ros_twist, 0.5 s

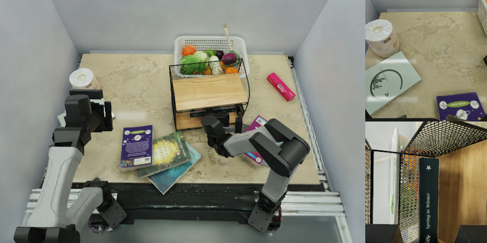R 375 -88 75, 92 -14 -36, -37 -9 -92, 20. L 250 308 191, 76 0 -65, 0 -100 0, 60. Camera -158 14 939, 49 0 -87, 1 -100 1

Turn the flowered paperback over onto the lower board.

right_twist: {linear: {x: -0.002, y: -0.001, z: -0.002}, angular: {x: 0.00, y: -0.01, z: 0.00}}
right_gripper: {position: 0.000}
left_twist: {linear: {x: 0.000, y: 0.000, z: 0.000}, angular: {x: 0.00, y: 0.00, z: 0.00}}
left_gripper: {position: 0.060}
